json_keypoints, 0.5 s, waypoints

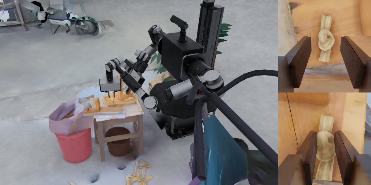R 431 17 493, 58 4 -82, 7 -100 0, 16. L 567 69 525, -8 -30 -95, -97 26 0, 29. Camera 868 1477 1529, -28 -78 -56, -94 34 0
{"right": {"points": [361.7, 11.5, 591.1, 429.5, 34.7, 493.1, 432.0, -1.7, 493.0]}, "left": {"points": [576.3, 105.1, 639.3, 542.8, 75.7, 525.2, 590.6, 63.0, 525.2]}}

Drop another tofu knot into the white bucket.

{"right": {"points": [349.2, -2.0, 617.1, 412.9, 30.1, 519.0, 420.5, -4.0, 519.0]}, "left": {"points": [576.2, 105.0, 639.4, 542.2, 76.0, 525.2, 590.8, 62.8, 525.2]}}
